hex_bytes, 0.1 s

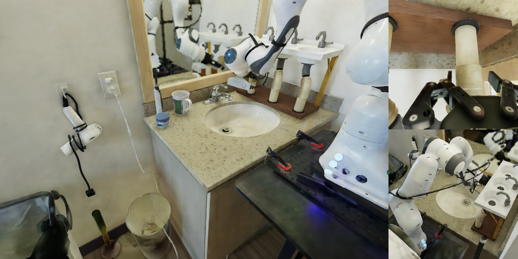R 346 366 1115, 55 51 66, -76 -4 65, 71. Camera 489, -1 55 84, 100 1 0

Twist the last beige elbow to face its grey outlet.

8008008008008008003EF
